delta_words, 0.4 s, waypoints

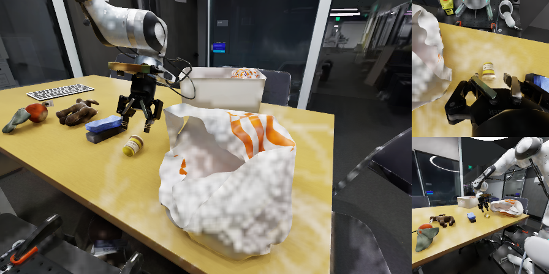R -213 268 567, -16 84 -52, -96 0 29, 70. Camera 336, 1 46 89, 100 -1 0

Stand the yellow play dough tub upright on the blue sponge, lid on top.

R left 9 down 40 near 26 ccw 1 open 1
